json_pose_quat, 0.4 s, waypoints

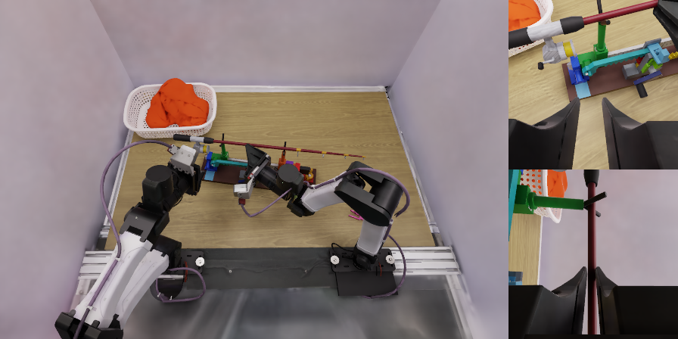R 316 59 186, 63 77 3, -11 5 99, 10. L 234 210 194, 86 -39 -32, -41 -91 -1, 26. Camera -183 49 938, 49 -1 -87, -1 -100 1
{"right": {"position": [0.316, 0.059, 0.186], "rotation": [0.281, 0.196, 0.669, 0.660], "gripper": 0.010}, "left": {"position": [0.234, 0.210, 0.194], "rotation": [0.120, 0.795, -0.174, 0.569], "gripper": 0.026}}

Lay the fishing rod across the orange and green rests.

{"right": {"position": [0.314, 0.057, 0.180], "rotation": [0.279, 0.195, 0.662, 0.668], "gripper": 0.000}, "left": {"position": [0.235, 0.210, 0.194], "rotation": [0.121, 0.796, -0.174, 0.567], "gripper": 0.027}}
